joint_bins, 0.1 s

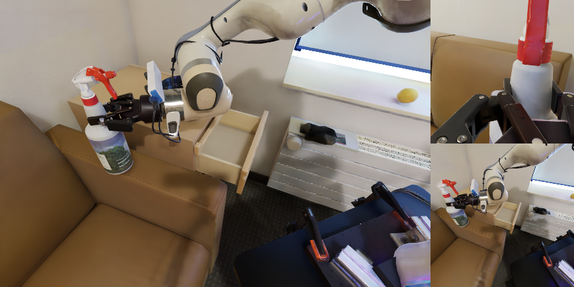R joints -5 66 45 -95 94 136 16, 550 551 156, 11 99 -3, 99 -11 -1, 45. Camera 58 423 487, 66 -27 -70, -33 -94 6

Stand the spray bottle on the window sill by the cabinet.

126 124 130 125 129 129 129 15
